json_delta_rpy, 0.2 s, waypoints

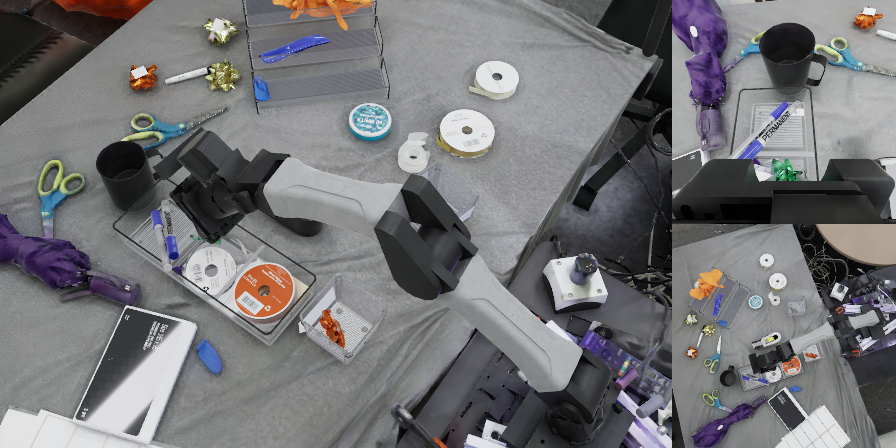R 614 62 73, 62 6 -78, 0 -100 -8, 24. Camera 55 479 1151, 32 -43 -85, -80 -59 0

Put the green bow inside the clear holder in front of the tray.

{"arm": {"position": {"x": -10.3, "y": -0.1, "z": 53.9}, "rotation": {"roll": 0.5, "pitch": 0.1, "yaw": -6.3}, "grip": 0.25}}
